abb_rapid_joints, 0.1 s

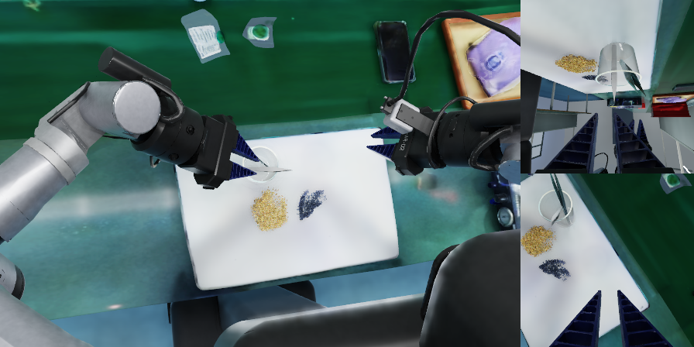R joints -32 -85 42 -130 -76 49 -97, 308 -194 125, 23 43 -87, 87 -49 -1, 23. L joints -45 56 -53 -95 115 60 -8, 284 39 110, -23 -72 -66, 95 -30 -1, 23. Camera 167 183 852, 13 -21 -97, -12 -97 19
T_ROB_R: MoveAbsJ [-32.4,-85.1,42.4,-130.3,-76.0,49.4,-96.9], vmax, fine, tool0;
T_ROB_R: g_MoveTo 22.7;
T_ROB_L: MoveAbsJ [-44.7,56.3,-52.7,-95.0,115.5,60.4,-7.9], vmax, fine, tool0;
T_ROB_L: g_MoveTo 22.7;

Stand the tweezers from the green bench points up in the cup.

T_ROB_R: g_MoveTo 23.0;
T_ROB_L: MoveAbsJ [-43.6,62.8,-49.0,-98.1,119.7,63.7,-6.4], vmax, fine, tool0;
T_ROB_L: g_MoveTo 22.9;
